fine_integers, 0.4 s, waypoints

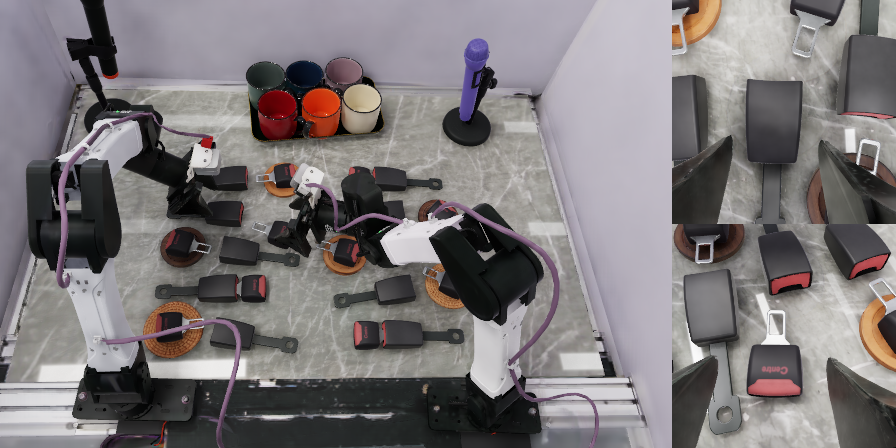R 337 63 81, 27 91 -31, 96 -29 0, 80. L 382 220 81, 0 -79 -61, -100 -1 1, 62. Camera -165 12 963, 49 -4 -87, 2 -100 6
33682,6289,8149,-16775,-12536,-12242,7996,38195,21960,8066,16842,-16640,8208,6183

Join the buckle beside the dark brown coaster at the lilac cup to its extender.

33605,6224,8099,-16828,-12500,-12233,8012,38280,21739,7590,16061,-16269,8737,6148
